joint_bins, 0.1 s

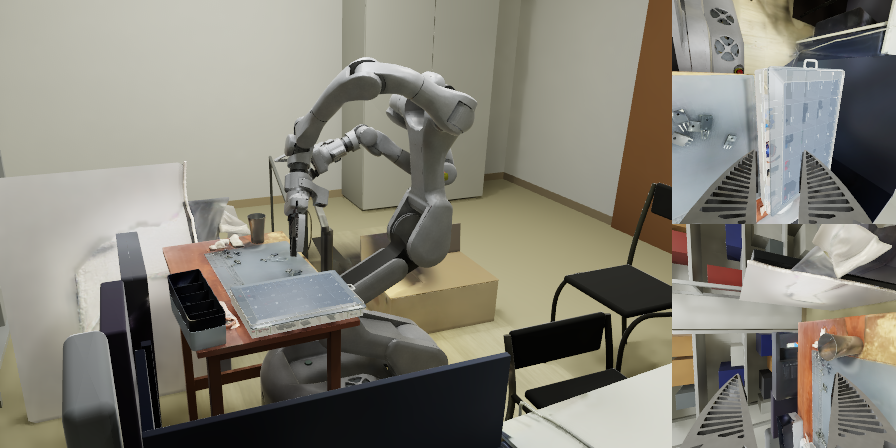R joints -128 17 10 -168 96 -20 -56, 431 -244 241, 93 1 -38, -38 -3 -93, 119. L joints -38 -5 143 -91 -13 -15 -69, 502 151 121, 21 55 -81, -6 83 55, 56. Camera 949 1755 809, -32 -88 -34, -94 34 0

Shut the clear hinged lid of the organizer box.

128 128 128 128 128 128 128 253 125 124 130 129 125 126 131 128
